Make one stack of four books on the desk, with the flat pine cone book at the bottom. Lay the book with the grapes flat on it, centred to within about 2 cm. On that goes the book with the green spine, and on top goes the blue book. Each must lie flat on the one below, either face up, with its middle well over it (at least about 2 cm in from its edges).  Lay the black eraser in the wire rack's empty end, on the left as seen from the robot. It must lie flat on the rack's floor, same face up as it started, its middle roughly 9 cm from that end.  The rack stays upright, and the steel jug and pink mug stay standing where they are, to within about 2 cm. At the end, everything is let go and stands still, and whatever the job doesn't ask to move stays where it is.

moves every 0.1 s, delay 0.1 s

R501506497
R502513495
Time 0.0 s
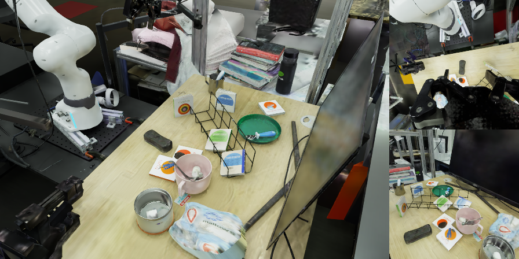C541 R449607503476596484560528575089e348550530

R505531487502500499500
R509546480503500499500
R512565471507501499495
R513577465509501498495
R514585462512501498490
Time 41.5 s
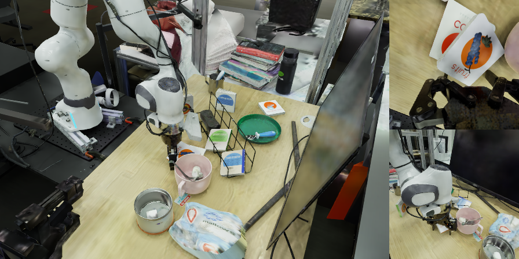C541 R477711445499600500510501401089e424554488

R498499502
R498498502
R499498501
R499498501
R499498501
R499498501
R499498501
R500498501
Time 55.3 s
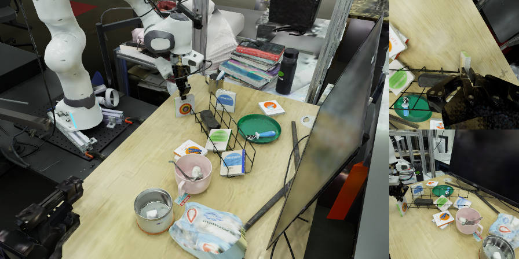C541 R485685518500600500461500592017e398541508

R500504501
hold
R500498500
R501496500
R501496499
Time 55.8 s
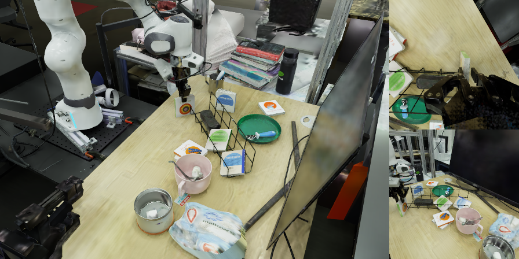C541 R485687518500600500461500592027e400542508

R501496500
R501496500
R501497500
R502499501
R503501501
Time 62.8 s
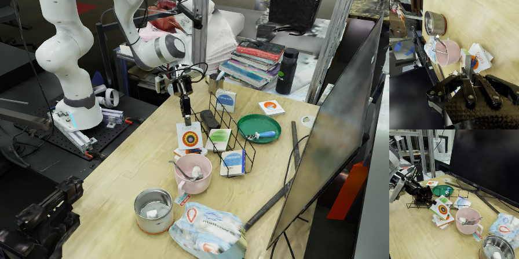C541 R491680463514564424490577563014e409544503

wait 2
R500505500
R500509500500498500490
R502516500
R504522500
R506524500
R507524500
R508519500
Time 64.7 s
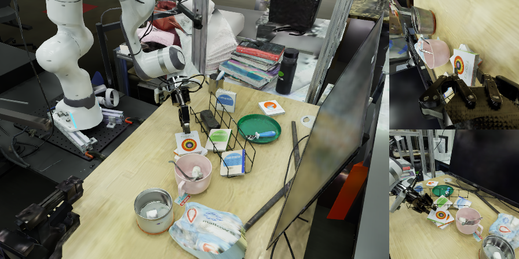C541 R490694465516565426488576564054e420549500

R507518502
R506511508
R505506512
R504505512
R502505510
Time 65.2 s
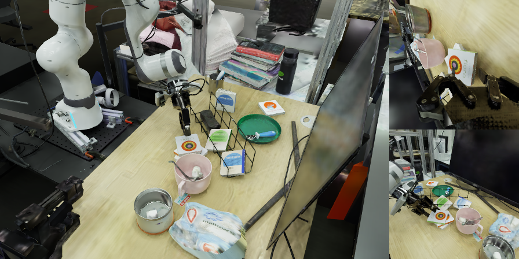C541 R491698467517566426488575564060e424552500

R501505506498502501500
R500505503498503501500
R500505501498503501500
R500505501498503501500
R500505501498503501500
R500505501498503501500
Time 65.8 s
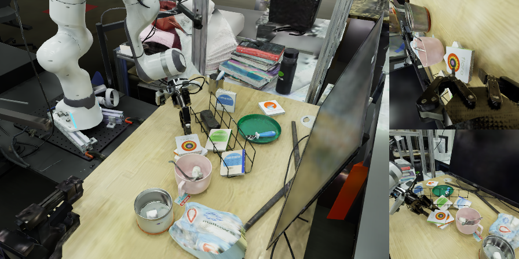C541 R491698469517565426488576564060e424552501

R501505501
R502505500
R502504500
R502502499
hold
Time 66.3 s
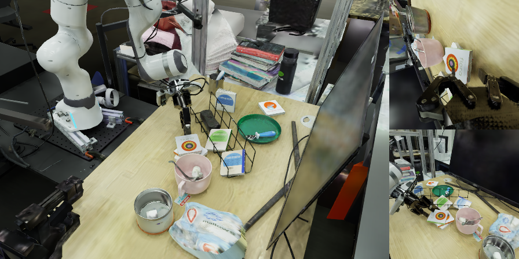C541 R491699470515564425489577563060e426553501

hold
hold
R499499499
R499499499
R499499499
R499499499
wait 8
R497493503
R494488506
R494473512
R493460518
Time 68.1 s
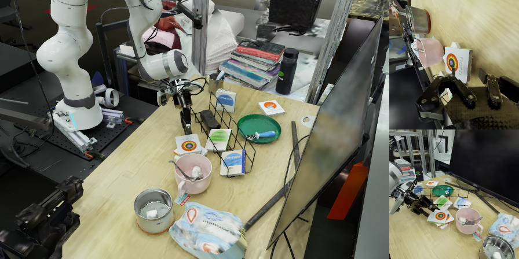C541 R491699470515564425489577563060e425553501

R502446526
R510437532
R518437537504500498500
R522441541510502494500
R531447548520505488500
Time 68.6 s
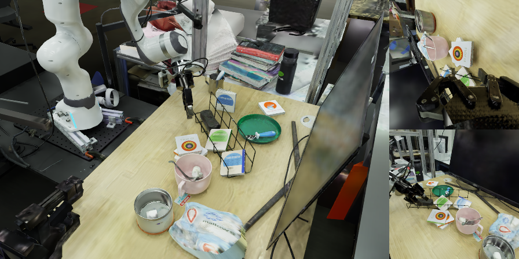C541 R494682481515566427493575566060e412546506

R539452556528508484500
R546460565534511483500
R550467571537513483500
R551481572537514485500
R551493571536514487500
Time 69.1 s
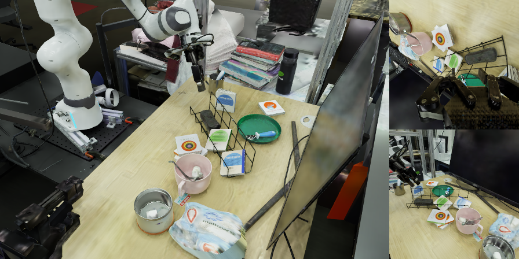C541 R507666503521585452519544588060e400542510

R546506564532513490500
R543516559529513493500
R538525549522510496500
R535529542517508498500
R529528530511505499500
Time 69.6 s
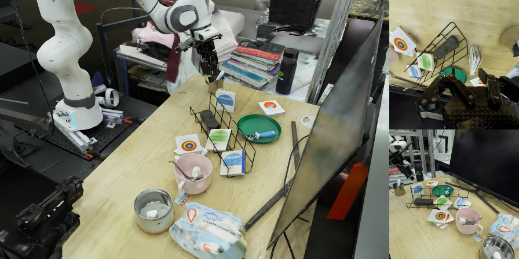C541 R519666524527594480536509593060e405543509

R524524522508503499500
R519517514505502499500
R515510509503501499500
R513505507
R512503506
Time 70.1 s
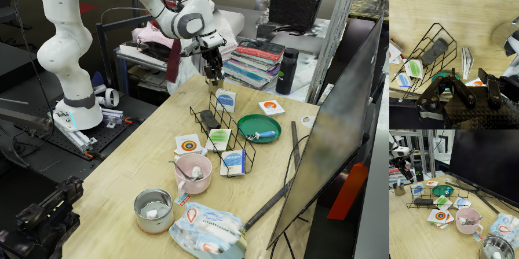C541 R523673529525596486540503592060e414546508

R511502505
R510503505
R509503503
R507503502
R505502500
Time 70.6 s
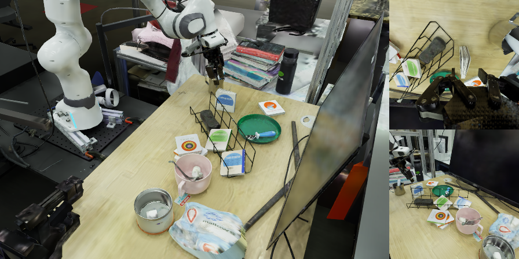C541 R525673530526596487540501592060e415547507

R502501499
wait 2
R499498500
R499498500
R499499500
R498499499
R498499499
R498499499
R498499499
R498499499
R498499499
R498499499
R498499499
R498499499
R498499499
R498499499
R498500499
hold
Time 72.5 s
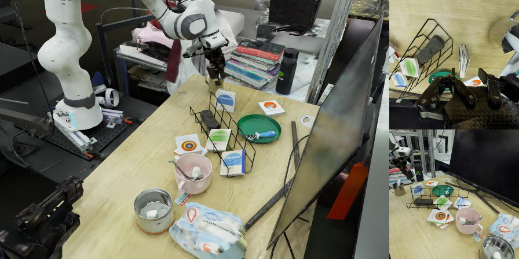C541 R526673530527595487540501592060e416547507

hold
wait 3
R503505499
R505510498
R509521497
R514532497501501500500
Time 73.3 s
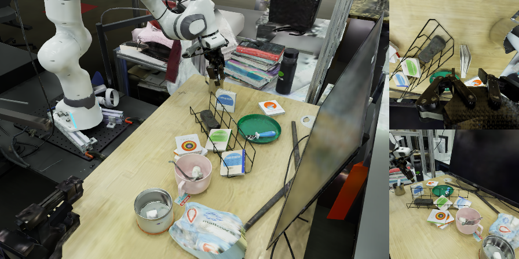C541 R526674529527595486540502592060e417548507

R517539499
R520542501
R520536503502500500482
R520528504501500500482
R517519505501500500485
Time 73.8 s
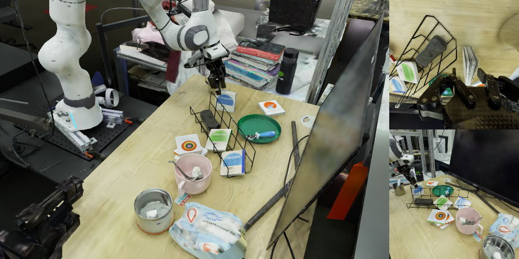C541 R528684526526595486541502591052e423551506

R515511506501499500495
R510507506501499499460
R505505506501499499460
R504506505501499500460
R503506505501500500466
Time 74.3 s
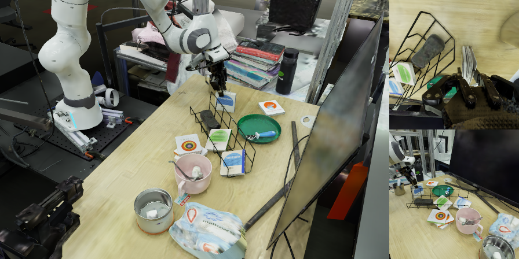C541 R529686527527595486541502591032e426553505

R503506504501500500471
R503506504501500500471
R503506504501499500471
R503506504
R503506504
R503506504
R503506503
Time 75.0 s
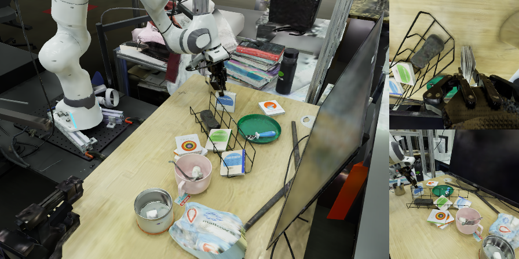C541 R529687527527595487541501591030e426553506

R503505503
R502505502
R502505502
R502505502
R502498502
R502492502
R502472501
R502452501
R502427500
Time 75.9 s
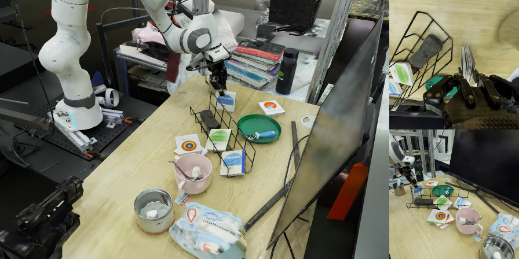C541 R530685529527595488541499591029e425553506

R498410495
R494405492496499502490
R490407492496499502490
R483424486494497503490
R478440480492496503490
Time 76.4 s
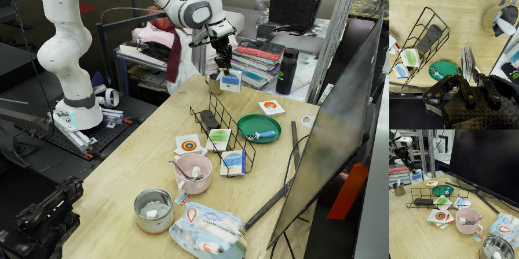C541 R534658529529595488542498591029e412546508

R468464465485493504490
R460481454479491505490
R449498440471488506490
R442507430465486507490
R439512425462485508490
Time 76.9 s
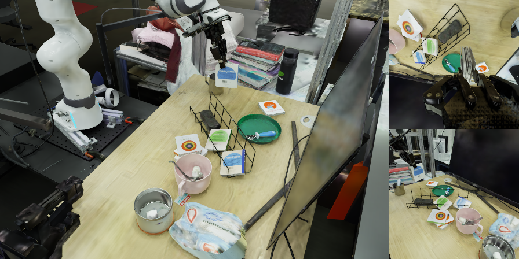C541 R526649517530591471533519593029e401542510

R438514424460487509490
R439515425460489510490
R441516426460490511490
R445519429460492512490
R448521431460493513490
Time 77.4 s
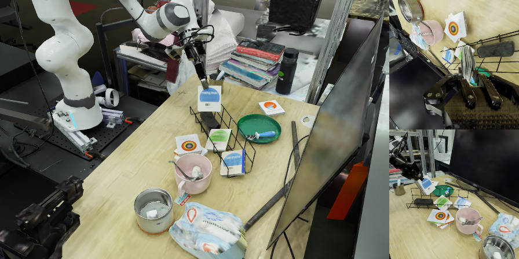C541 R507660491528573437510563577029e397541511

R457526441464495512490
R466531451469497512490
R478534464477499509490
R487535474483500506490
R495526484489501503490
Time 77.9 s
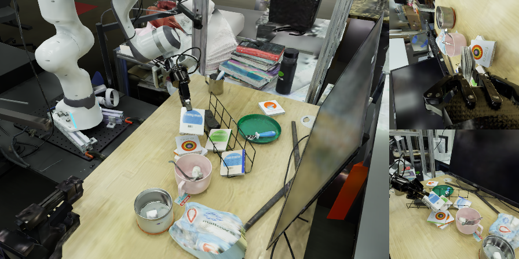C541 R492673473525549416494587549029e407544508

R500517489492501501490
R505504493494501500490
R506494493495501499490
R505489493495502498490
R504486493495502498490
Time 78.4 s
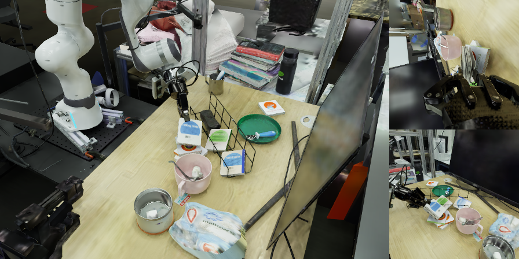C541 R490683471524546415490589545029e418549504

R503486493495502498490
R502487493495502499490
R502489495496501499490
R501493497
R499496498
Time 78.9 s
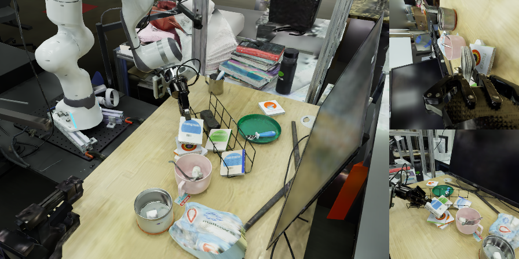C541 R491680470524542413492591542029e419549504

R499498498
R499500499
R499500499
hold
hold
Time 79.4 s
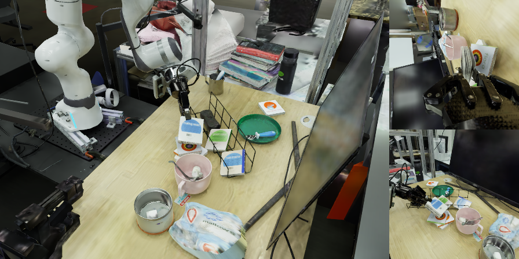C541 R492679469524542412493591541029e419549504

hold
R499504500
R499509499
R501516499
R503522499
R505522498
R507521498
R507515498
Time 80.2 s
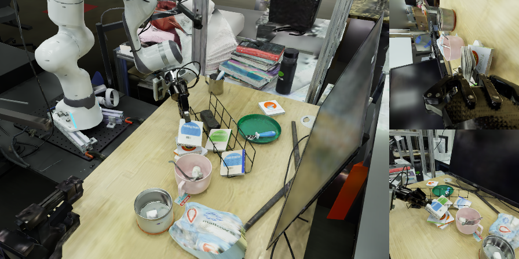C541 R491683470523542412491591541029e422551503

R506510498
R505510498500500499514
R504512498501500499509
R504515498501500499520
R504516498501500499513
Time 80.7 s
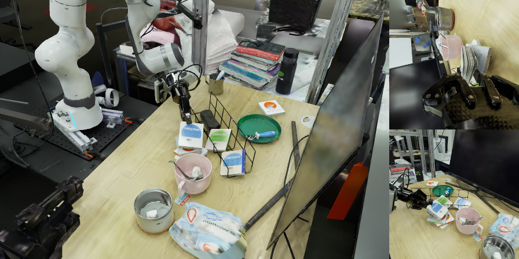C541 R492686469523542412492591541038e425553501

R504516496500500499520
R505516495500499499512
R505516493500499499522
R505516493500500499512
R503513498500500499511
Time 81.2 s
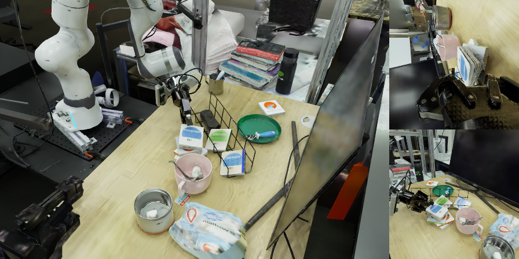C541 R493689468523542412492591542066e428555500

R502509503
R500507509
R499504514
R498503515
R497503514
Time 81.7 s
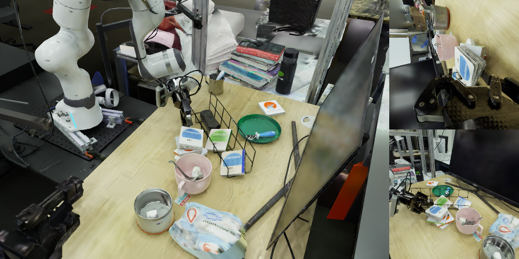C541 R493691470523543413492590542073e430556500

R496503509
R496504505
R496504503
R496504502
R496504502
R496504502
R496504502
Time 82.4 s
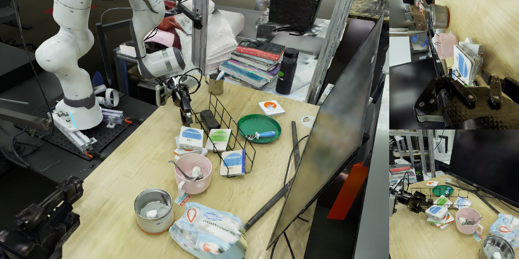C541 R493691472524542413492591541073e430556501

R498503502
hold
hold
R501499498
R501499498
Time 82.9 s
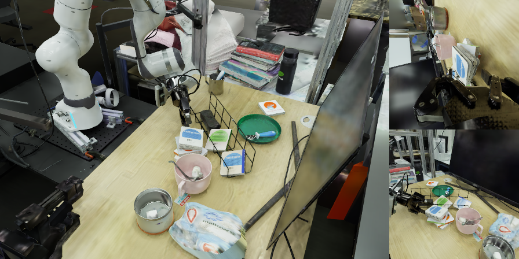C541 R492692473523542412492591541073e431557501

hold
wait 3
R497495503
R495490506
R492475512
R491460517
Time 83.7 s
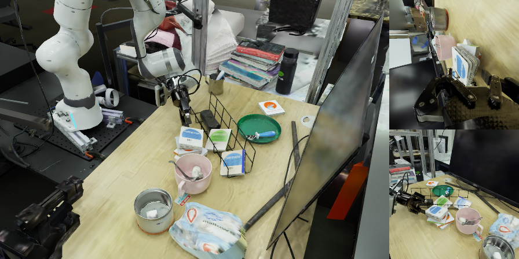C541 R492692473522542412493591542073e430556502

R491451518
R490446517499497501500
R490455512499497501500
R491465508499497502500
R492479503500497502500
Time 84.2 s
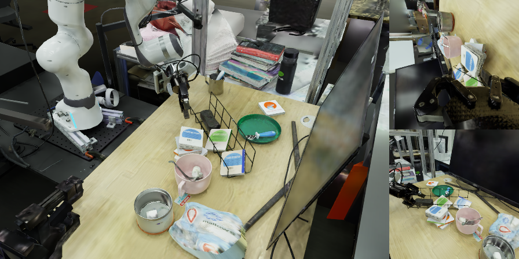C541 R491678479522541411495591541073e421550507

R493489501501497503500
R494495500501497503500
R495498500501497503500
R496498500501497503500
R496498500501497502500
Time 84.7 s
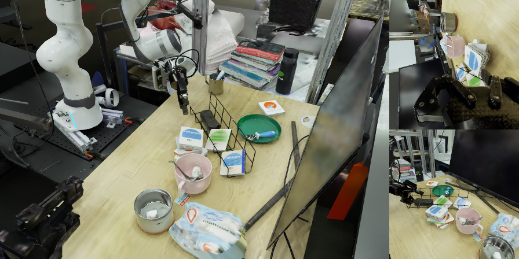C541 R490675480522541411495591540073e416547508

R497497499501498502500
R498496499
R499497498
hold
hold
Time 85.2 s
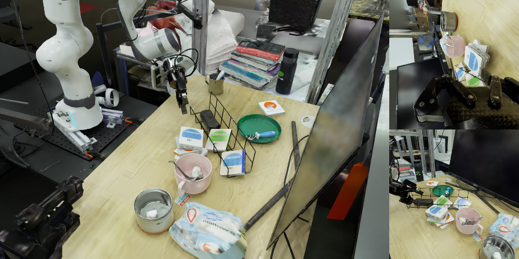C541 R489674480523542412492591541073e414546509

hold
R500502501
R500502501
R500502501
R501502501
R501502500
R501502500
R501502500
R501502500
R501502500
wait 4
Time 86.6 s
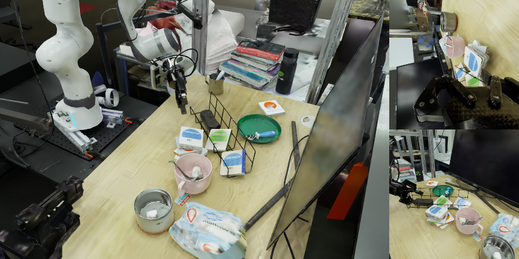C541 R488675480523542412492591541073e413546508

hold
hold
hold
hold
hold
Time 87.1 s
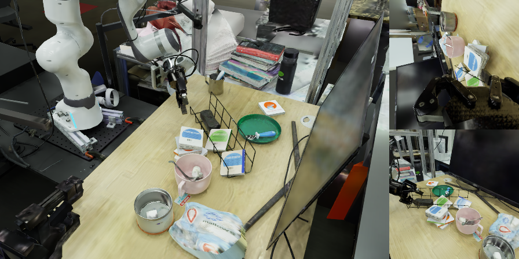C541 R489675480523542412492591542073e414546508

hold
hold
hold
hold
hold
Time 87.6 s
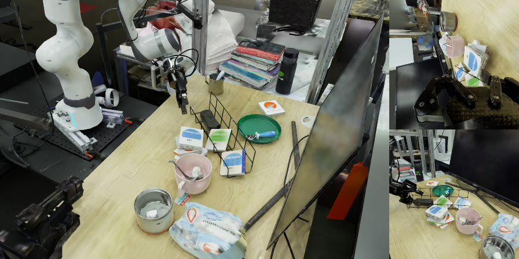C541 R489675480523542412492591542073e414546508

hold
hold
hold
hold
hold
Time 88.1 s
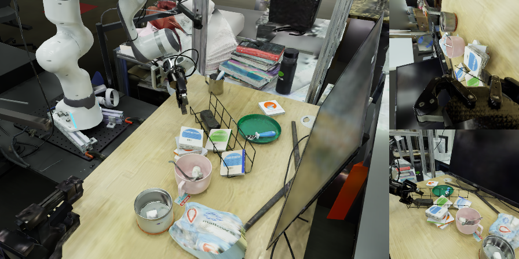C541 R489675480523542412492591542073e414546508

done
